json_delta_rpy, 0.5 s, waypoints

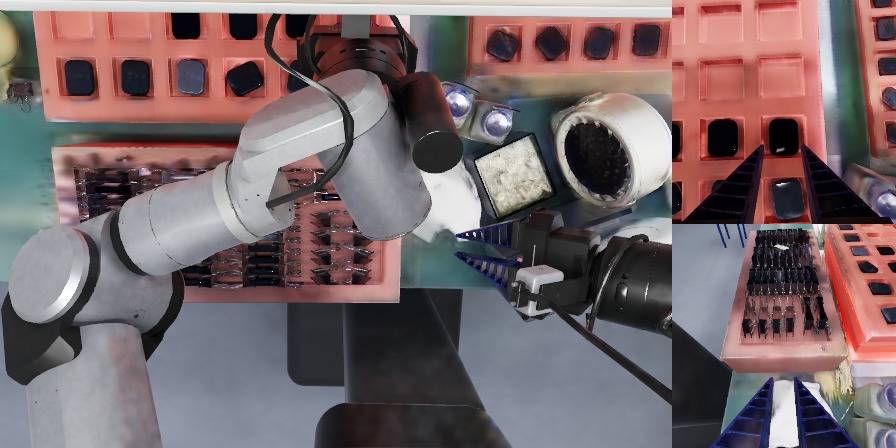R 203 -66 183, -1 81 -59, 100 1 0, 22. L 460 70 152, 50 0 -87, -1 -100 0, 39. Camera 368 92 788, -22 0 -97, 1 -100 0

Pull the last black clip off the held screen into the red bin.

{"right": {"position": {"x": 0.1, "y": 0.2, "z": 0.1}, "rotation": {"roll": -0.1, "pitch": 0.0, "yaw": 0.1}, "grip": 0.21}, "left": {"position": {"x": -19.0, "y": 46.7, "z": 34.3}, "rotation": {"roll": 0.0, "pitch": -4.2, "yaw": 0.4}}}
